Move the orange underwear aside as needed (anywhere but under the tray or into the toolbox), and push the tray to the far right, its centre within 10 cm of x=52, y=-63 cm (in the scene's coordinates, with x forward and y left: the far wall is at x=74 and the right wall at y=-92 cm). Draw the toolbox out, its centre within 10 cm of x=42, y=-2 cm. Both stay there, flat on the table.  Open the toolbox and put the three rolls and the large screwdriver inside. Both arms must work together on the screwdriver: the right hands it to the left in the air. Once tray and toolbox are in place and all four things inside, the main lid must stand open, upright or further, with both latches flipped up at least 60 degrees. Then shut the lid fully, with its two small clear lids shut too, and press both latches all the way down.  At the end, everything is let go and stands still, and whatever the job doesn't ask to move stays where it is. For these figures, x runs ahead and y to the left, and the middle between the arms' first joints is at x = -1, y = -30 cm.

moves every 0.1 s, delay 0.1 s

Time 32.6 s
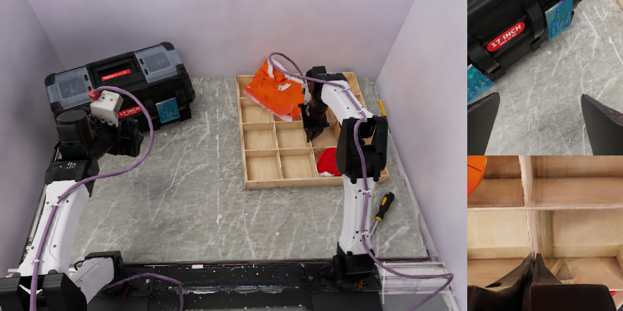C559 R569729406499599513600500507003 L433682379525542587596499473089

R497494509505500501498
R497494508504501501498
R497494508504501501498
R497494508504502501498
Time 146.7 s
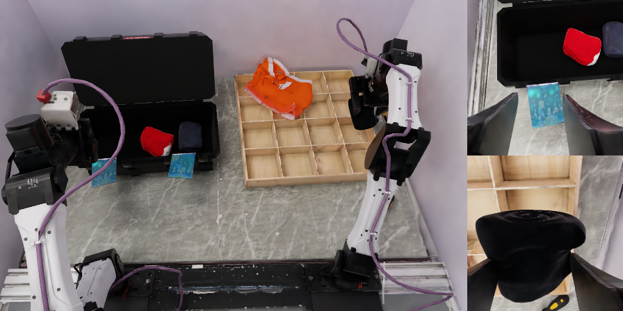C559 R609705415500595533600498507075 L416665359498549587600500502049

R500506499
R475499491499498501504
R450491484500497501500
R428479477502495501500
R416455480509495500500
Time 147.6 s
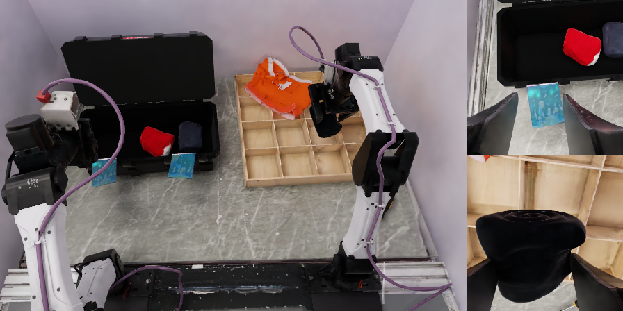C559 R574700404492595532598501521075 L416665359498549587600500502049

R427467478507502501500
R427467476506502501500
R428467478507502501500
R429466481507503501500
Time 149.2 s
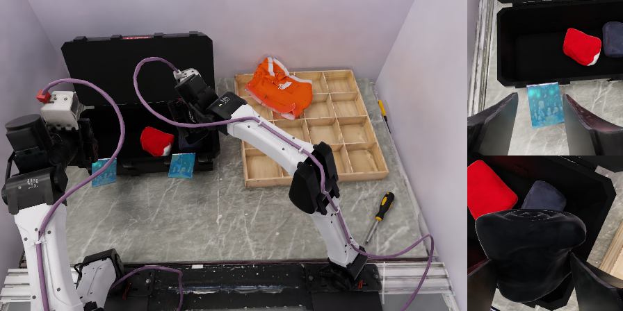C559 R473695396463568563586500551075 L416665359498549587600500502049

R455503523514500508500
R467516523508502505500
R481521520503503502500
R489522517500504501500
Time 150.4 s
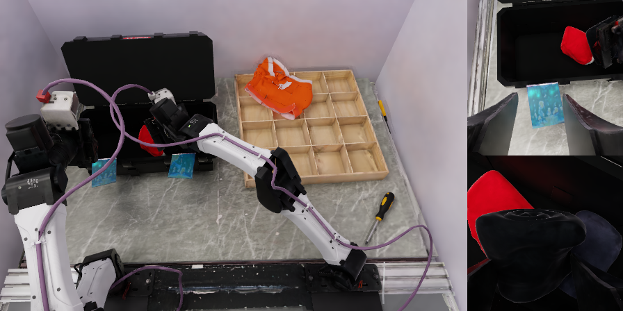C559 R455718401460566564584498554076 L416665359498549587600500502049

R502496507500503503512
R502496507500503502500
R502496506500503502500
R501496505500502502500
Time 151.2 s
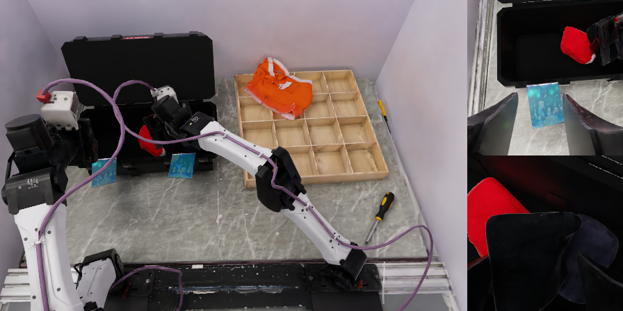C559 R455717403460565565586500552089 L416665359498549587600500502049

hold
hold
R499494498
R497488497501500500500
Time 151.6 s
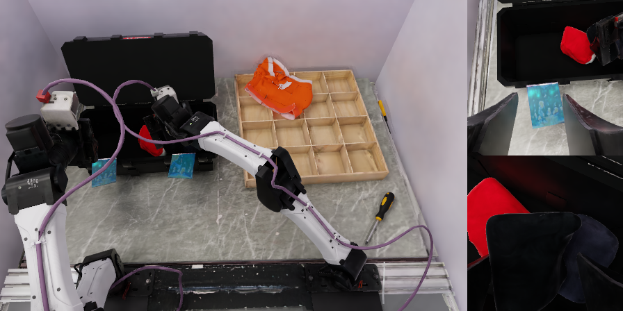C559 R456717403461565565586500552089 L416665359498549587600500502049

R498469497505500503500
R499455495508500504500
R507438493511500505500
R511411494515501508500
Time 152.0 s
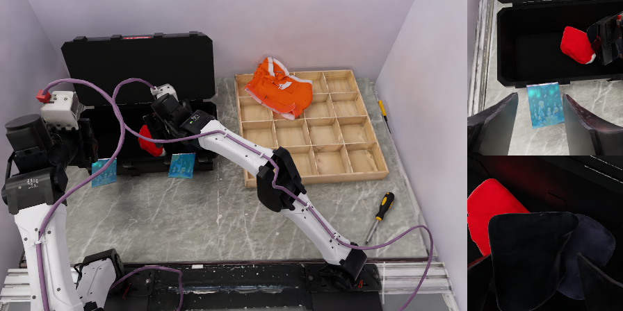C559 R456715403461566565586500552089 L416665359498549587600500502049

R525401493512502509500
R538404494509504508500
R562433492499506502500
R583464490490508495500
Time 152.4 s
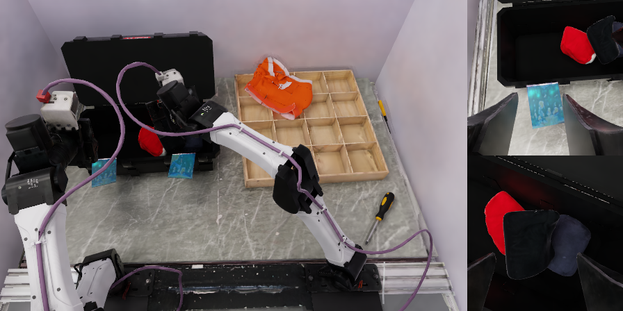C559 R463693400458558569586502550089 L416665359498549587600500502049

R599488491483510491500
R604498487479511490500
R602499480477510490500
R598495475477509492500
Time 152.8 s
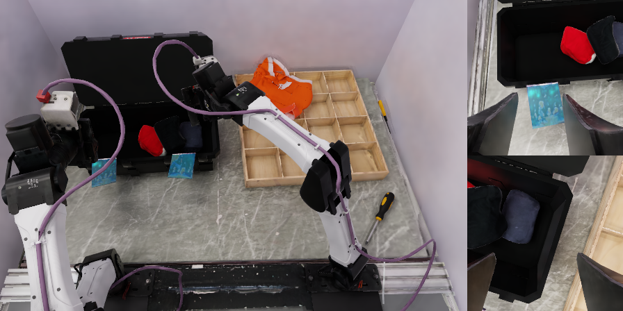C559 R491688401471570565592501539089 L416665359498549587600500502049

R596495470477508492500
R597497466476508492500
R595501461477508493500
R593504457478509494500
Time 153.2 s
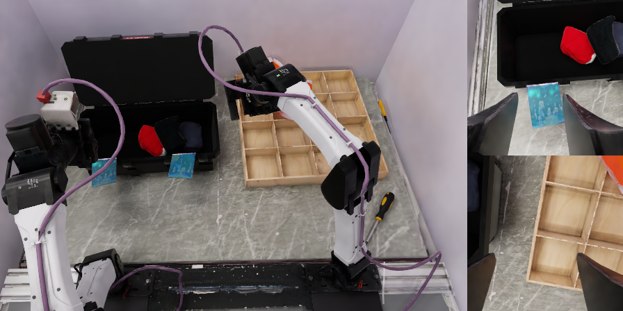C559 R520686398484584553597502526089 L416665359498549587600500502049

R591507451481512496467
R587506449485515499467
R584507446488517501475
R581508446490519502500
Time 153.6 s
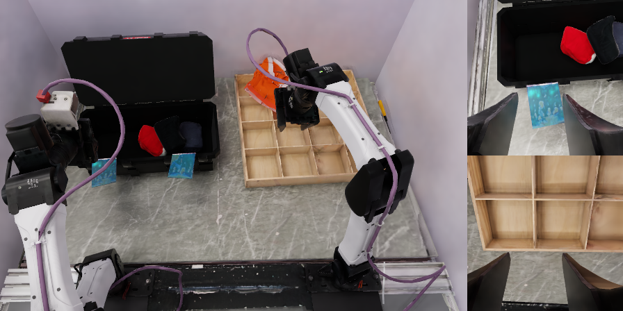C559 R549690387496593537600502507057 L416665359498549587600500502049

R579510447491520502500
R577513448491520502500
R576515448491519502500
R576516447490518503500
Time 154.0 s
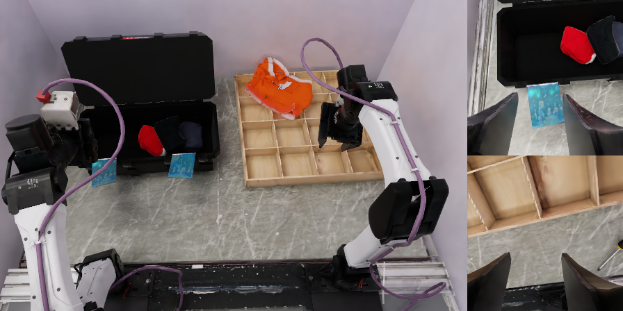C559 R576692374503595530598503480056 L416665359498549587600500502049

R575516446490518503500
R573516446490517503500
R568519448490516503500
R564522451490515503500
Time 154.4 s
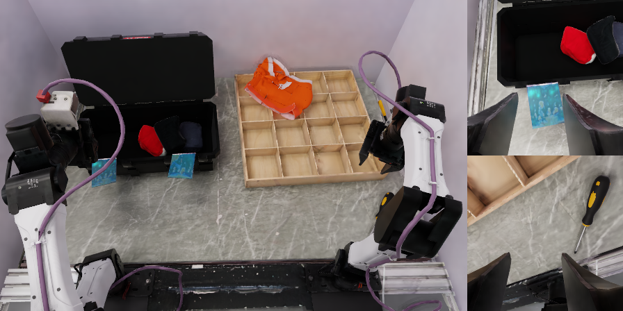C559 R603697360509598521588502453056 L416665359498549587600500502049

R549531462492509503500
R535541473493503503500
R518556488495498503500
R509562500497495502500
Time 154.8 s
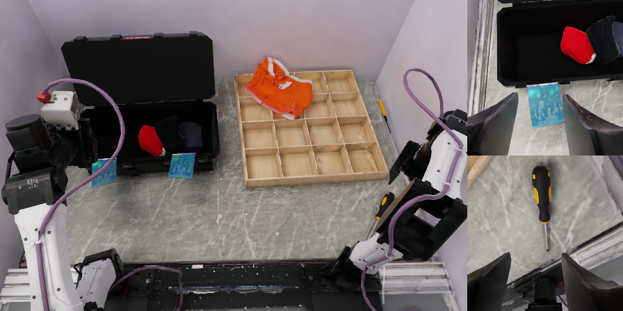C559 R620705348510599512579500439056 L416665359498549587600500502049

R505546504500495501500
R504527505501496500500
R504510505503496499500
R501505502502497499500
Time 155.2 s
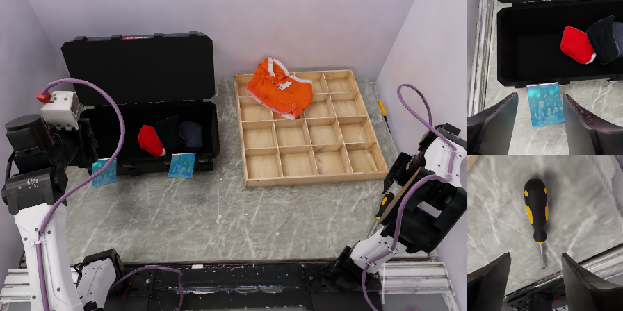C559 R622717349508599510580499440056 L416665359498549587600500502049

R498505498500497501500
R497505496499497501500
R496504495499498502500
R497503496
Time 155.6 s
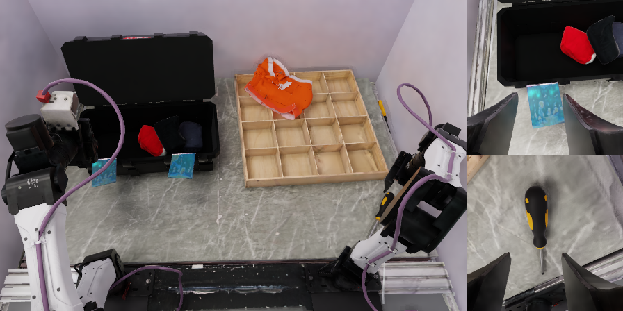C559 R623718350509599511581499442056 L416665359498549587600500502049

R498501498
hold
hold
hold
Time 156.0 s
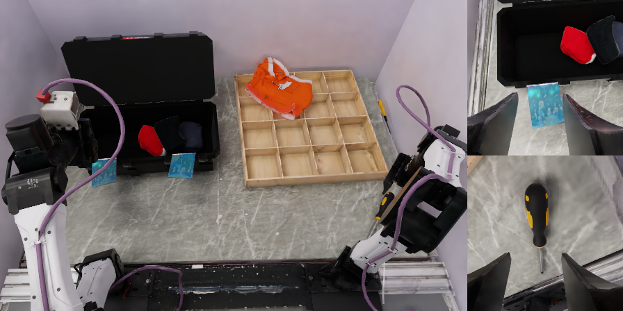C559 R622718349508599511582500443056 L416665359498549587600500502049

R495507492500499500495
R490515485500499500495
R485521479
R487519480502498498500
R494519489504498497500
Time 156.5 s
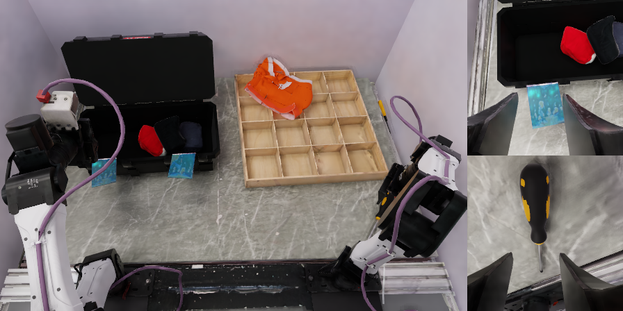C559 R618724343505600507582500443052 L416665359498549587600500502049

R499521496504499497500
R504523504504499497500
R506523508504500497500
R507521510503500497500
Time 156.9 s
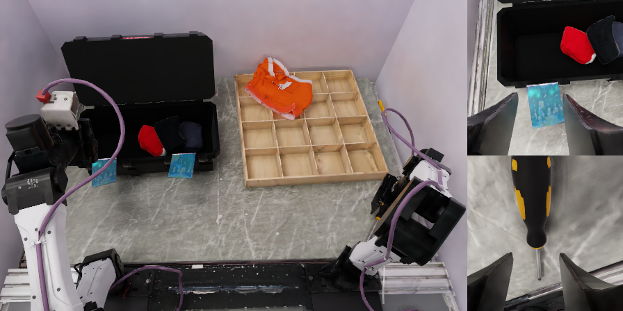C559 R615731339506599509583500444052 L416665359498549587600500502049

R507521509
R505514507
R504509505
R503504504
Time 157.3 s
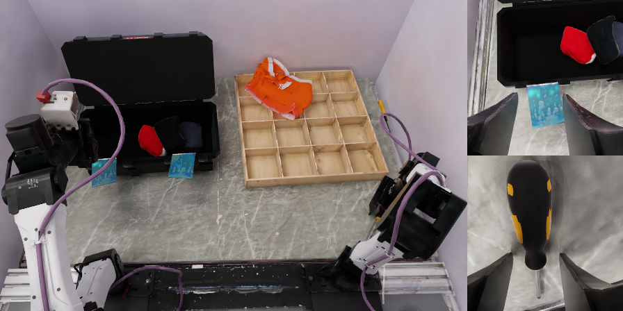C559 R616736341507599511583500444052 L416665359498549587600500502049

R502503503
R501503502500500500460
R500503501499500500460
R500502501499500500460
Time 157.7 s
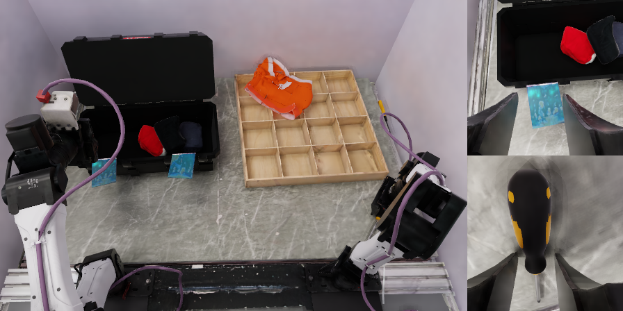C559 R617736341508599512583500444032 L416665359498549587600500502049

R500502500499500501479
R500502500499500501479
R499502501499500501479
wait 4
R500488500
R499475500
R495458500
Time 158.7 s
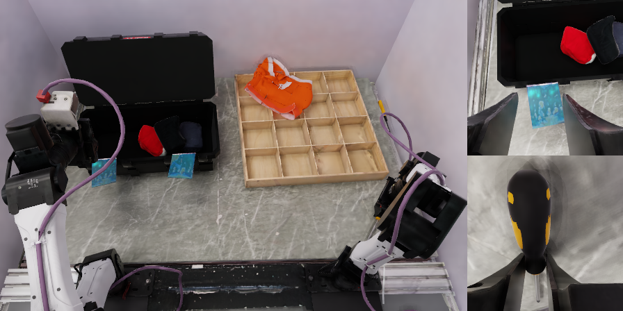C559 R617736341507599511583500444023 L416665359498549587600500502049

R492444502
R487432502
R481426500
R483444496
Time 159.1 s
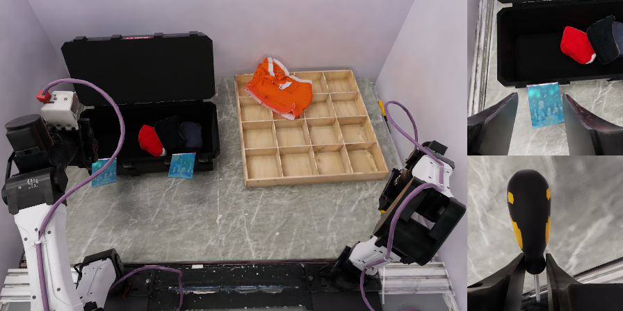C559 R616723343507599512584500445023 L416665359498549587600500502049

R486465492
R490484489498503502490
R492489492
R496489496
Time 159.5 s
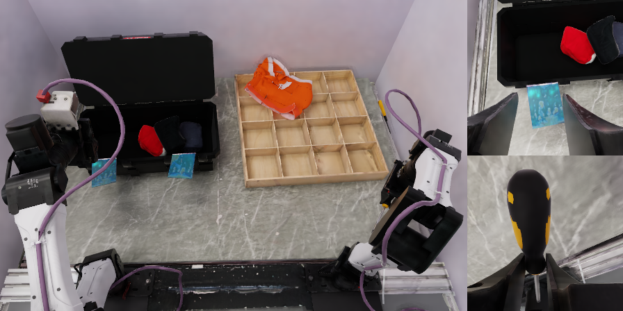C559 R613715342506599511584501445023 L416665359498549587600500502049

R497489498
R498490499
R500490501502501498490
R501493502
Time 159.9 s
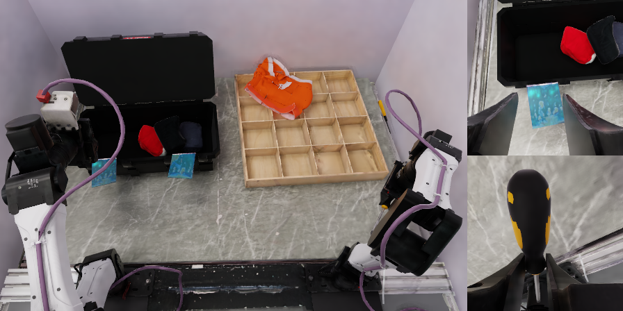C559 R612713341506599510583501444023 L416665359498549587600500502049

R501497502
hold
hold
R501502500
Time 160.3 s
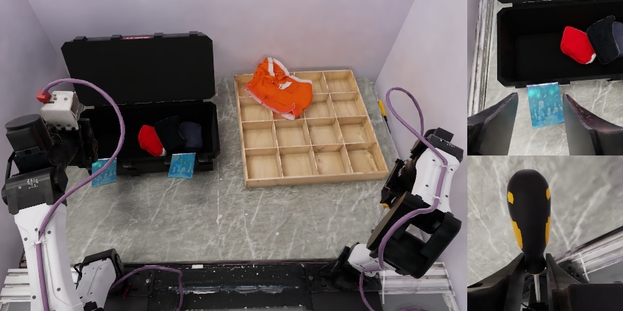C559 R612712342507599512583501444023 L416665359498549587600500502049

R501502500
hold
R501502500
R501502500
R501502500
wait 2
R483493522510493501490
R464485543521486503490
R448477563531480504490
R441471572537478506490
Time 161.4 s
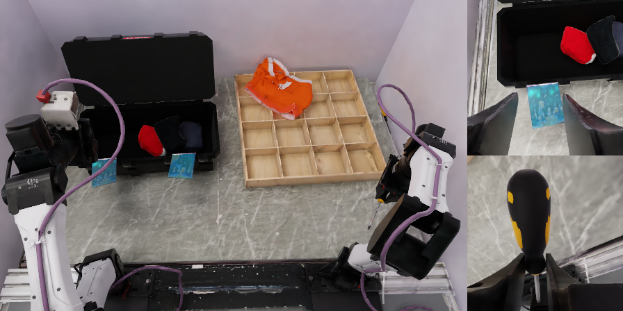C559 R607710347506598519588504452023 L416665359498549587600500502049

R440470574539479508490
R440472575538478509490
R440472573539478510490 L520497500506509496500
R440468572540477509490 L539494500511517492500
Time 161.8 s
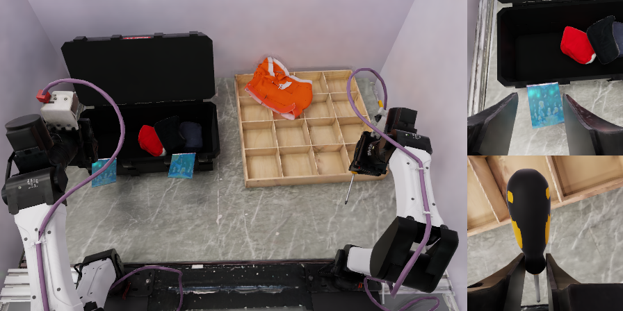C559 R589703367493587549596520478023 L416665359499549587600500501049

R438463564542477509490 L558491500516526489500
R436457557544476509490 L569486500520530486500
R433453544543474511490 L571482502522532485500
R431449534542472513490 L571481503522532484500
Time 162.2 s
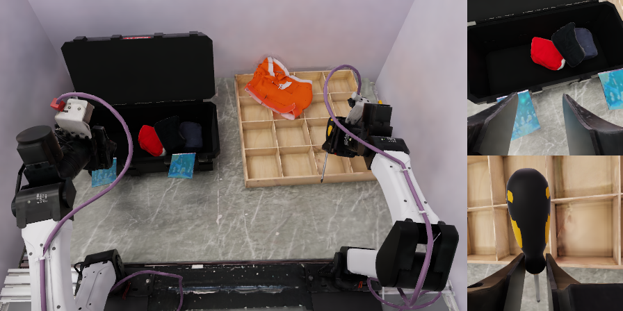C559 R571699382474567570595529508023 L430665359521536591598494480049

R428446519540470515490 L570479502522531484500
R425444506539468517490 L570477502522531484500
R422443490538466517490 L569476500523531484500
R421440479538465518490 L567473499524530484500
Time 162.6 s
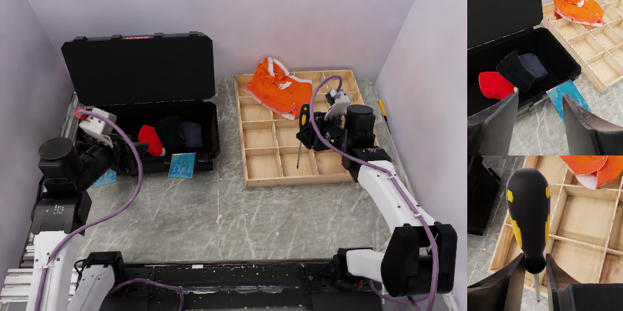C559 R551691386448541575585533541023 L451663359552515584586488450049

R420439470538465518490 L566471498525530483500
R421439464538465518490 L565471498524530483500
R423440461538466518490 L564472497524530483500
R426441460537466518490 L563470494525530483500
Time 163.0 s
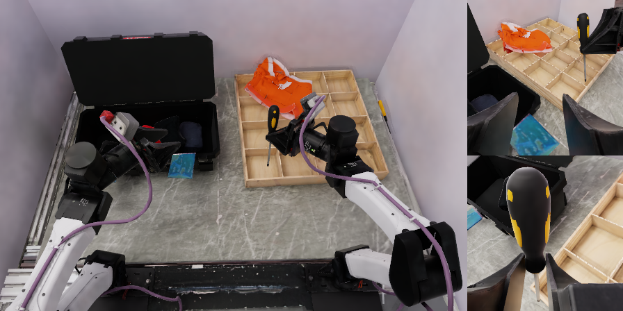C559 R526681377421512560561529574023 L471660360575493565565488425049

R428446460536467518490 L562468491527529482500
R430451459534467517490 L561466487528529482500
R454460470527477514490 L540470486522521485500
R477462482521487511490 L519469484518513489500
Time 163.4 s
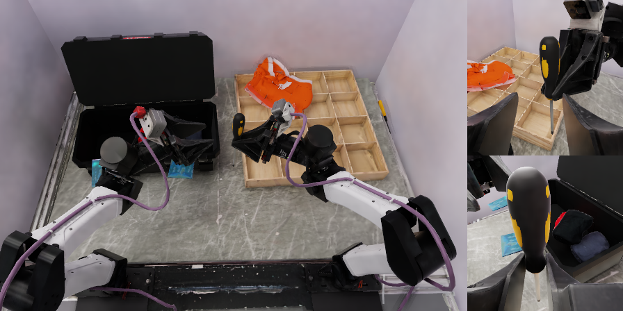C559 R503673365405489530529514595023 L491660363589475539539493408049

R496464492516495509490 L502465485515505491500
R502470497513498507490 L499470488511503493500
R502476498510498506490 L499479492506502496500
R502480498508498505490 L500484494503502497500
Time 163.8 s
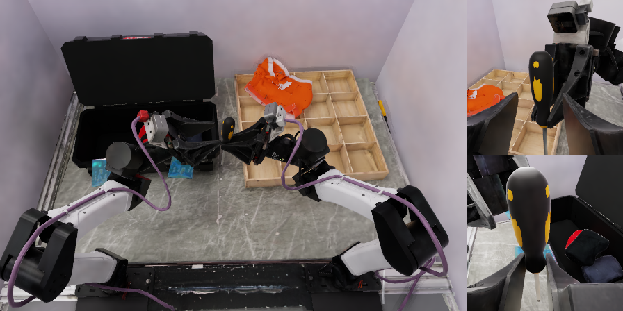C559 R499669362404481522521506598023 L494655360589465529532502405049

R502483499507499504490 L500489496
R502489501504500502490 L500493497
R502496502 L501498499
R502500502
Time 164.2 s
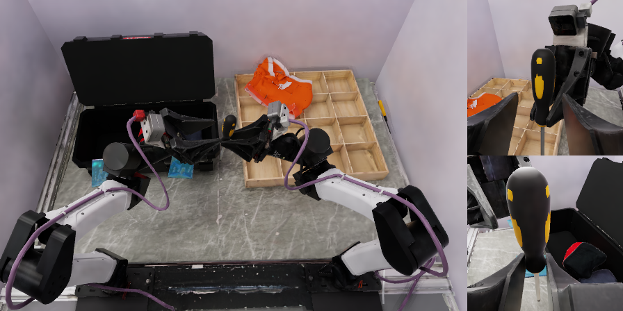C559 R499664361405476519519501598023 L494652359589462527531504405049

R501501501 L501502501
L501503501
L500503501
L500503501
L500503501
L500502501
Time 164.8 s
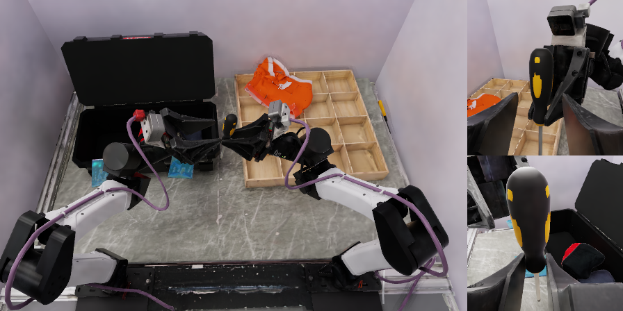C559 R499663362405476519519500598023 L494652358589462527530504405049

L500502501
hold
hold
hold
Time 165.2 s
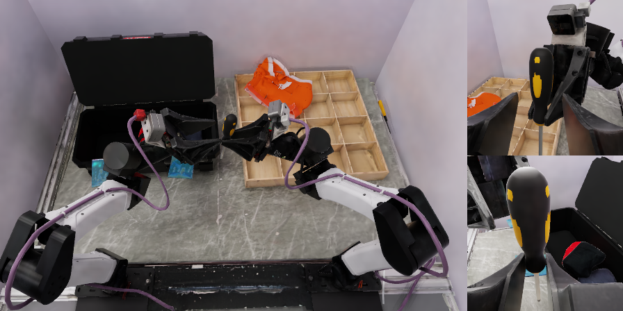C559 R499664362405477519519501598023 L494652359589463527530504405049

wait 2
L508498503
L516495505
L523491508
L525491513501497500500
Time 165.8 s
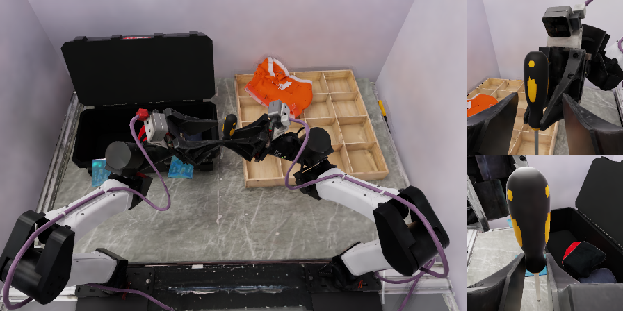C559 R499664362405477519519501598023 L497651357589462524528504404049

L524494518500495501500
L524496519500495501500
L516499517500495501500
L509502514500495501500
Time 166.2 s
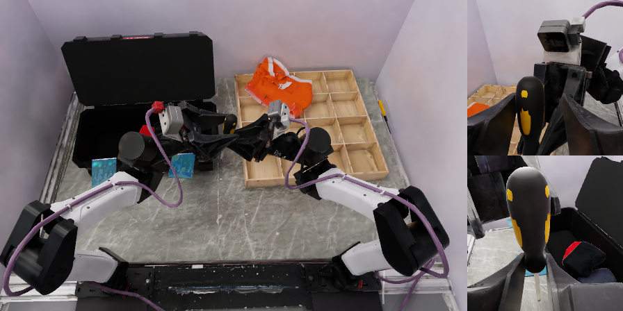C559 R499664362405477519519501598023 L504647359590462523527504404049

L502504511500495501460
L501502509501496501460
L501501507501497500461
L502502504501499501472
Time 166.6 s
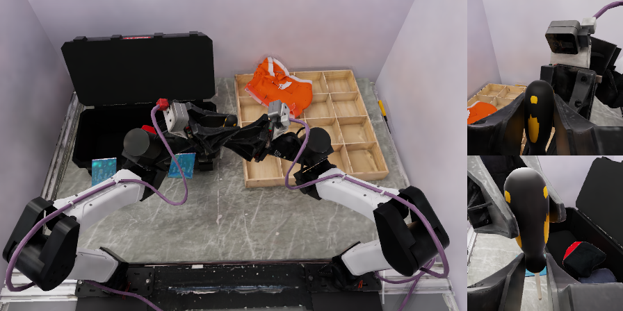C559 R499664362405477519519501598022 L505647361589462527530503405029

L502502504501499501472
L502502504501499501472
L501502503
L501502503
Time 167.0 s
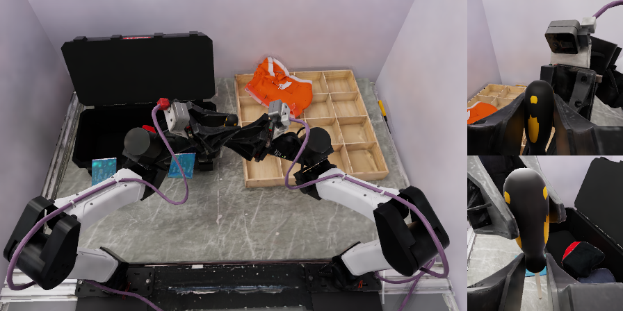C559 R499664362405477520520501598022 L506647362589463526530504405029

L500502502
L500502502
L500502502
L500502502
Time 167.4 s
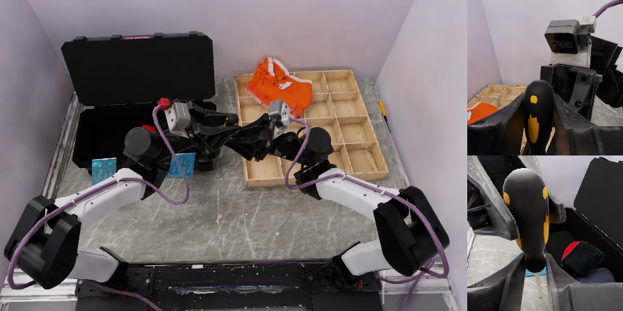C559 R499664362405477520520501598022 L506647362589463526530505405029

L499502502
L499502502
L499502502
L499502502
L499502502
L499502502
L499501502
L499501502
L499502501
L499501501
hold
L499501501
L500501501
R500501500500499500539
R500500499500499500539
R500501499500499500536
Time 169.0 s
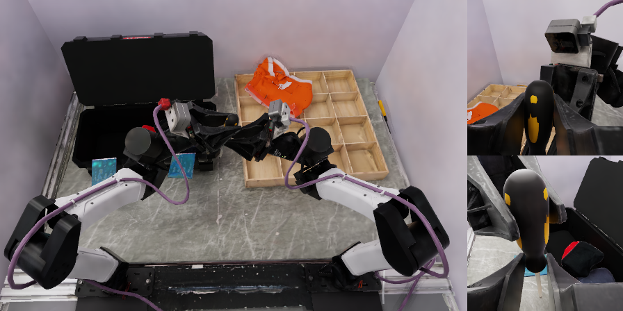C559 R499663362405476520520501598041 L506648363589464528531504405029

R499502500 L499496495
R499503501 L499492492504503498490
R500504501 L499491492505503498490
R500503501 L499491492504503498490
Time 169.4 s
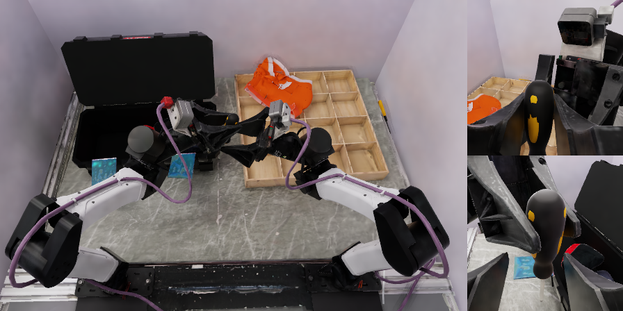C559 R499663362405476519519500598061 L506650364589465531533501406029

R500503501 L500493492504503499490
R500503501 L500495493503503499490
R514507498 L500497495
R528510495 L499498496
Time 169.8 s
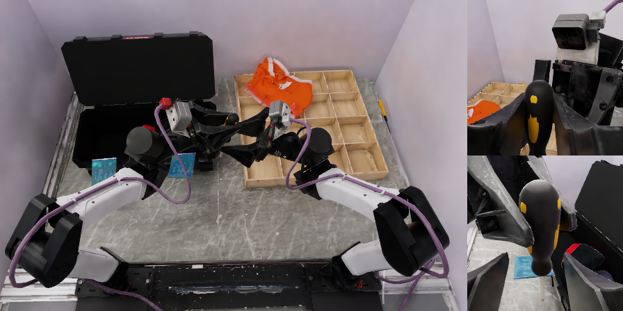C559 R499663362405476518519500598061 L506648363589463528531504405029

R541514492
R548511487
R532502486502498502500 L482505504487491500490
R517499487502497502500 L464510509476483499490
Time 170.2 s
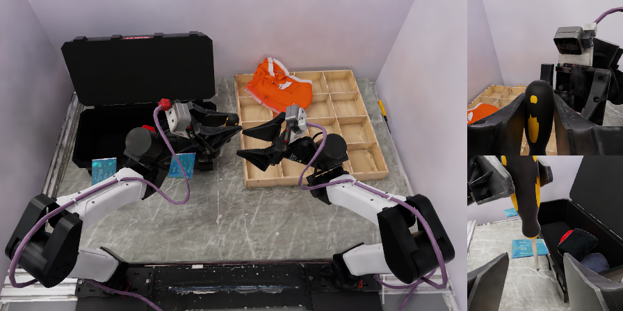C559 R511668362405478522522502598061 L506648362589463526530505405029

R504497490502497501500 L447513514466475498490
R502500492 L439514522461470498490
R502502495 L440524528456468498490
R502502496 L441538531451469500490
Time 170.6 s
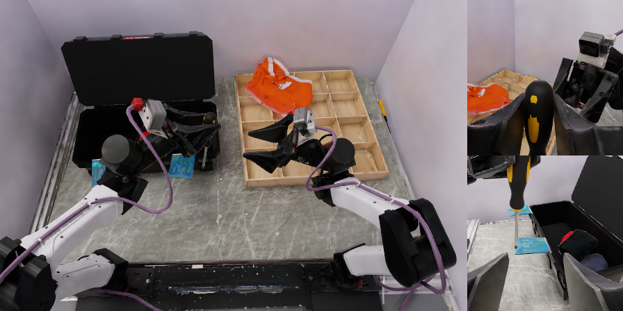C559 R513667360405476519520500598061 L491645361580467549547485413029

R499502500487506504460 L441544531449469500490
R496501506476513507460 L439539528450468500490
R493502512465519509460 L438530522453468498490
R491505518458523510485 L436527517455469498490
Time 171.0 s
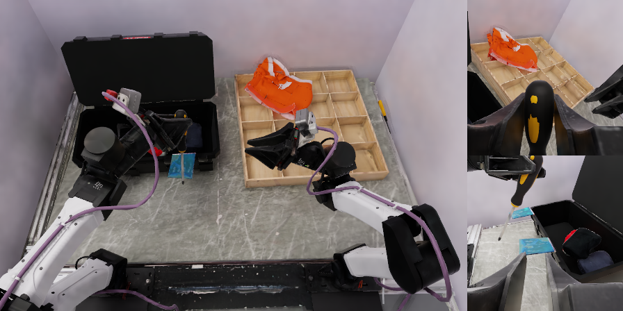C559 R513666358406475525523509597020 L474653369561494579568453444029

R492512525453526509489 L434530515455469498490
R493517530451527508500 L433534514454470498490
R493516534451528508500 L436539514454471498490
R492510537453529509500 L438543512454472497490
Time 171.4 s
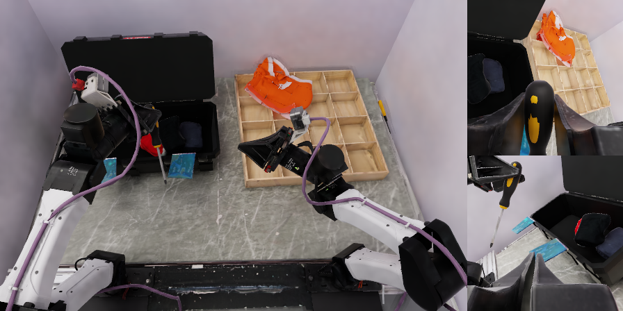C559 R509668360415483549536548580004 L454657375534525591577438488029

R490507539455528510500 L442545509456469499490
R489509540457527511500 L445544508458467501490
R486515544462522513500 L447544509461463505490
R483519544468518516500 L447544509463460508490
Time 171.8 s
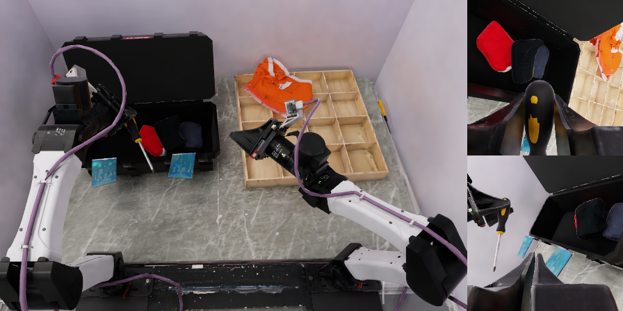C559 R504667369428499570543578546004 L436668381509560580573441536029

R478516548474515520500 L444547511464456512490
R473509550479514522500 L441548512464454514490
R468497554483513526500 L441550512464454516490
R465487555486512528500 L441552510464454516490
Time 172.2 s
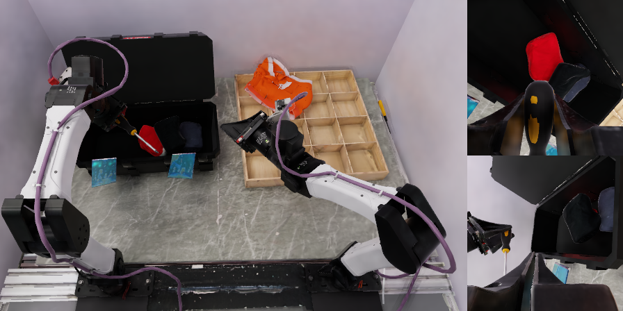C559 R498677382439513578536592513004 L423682389479582552555466576029

R464484556488512529500 L447555502470461515490
R464486556488512528500 L454557494476469513490
R475487539492509521500 L467559485483480510490
R486488522496506514500 L477559486490488508490
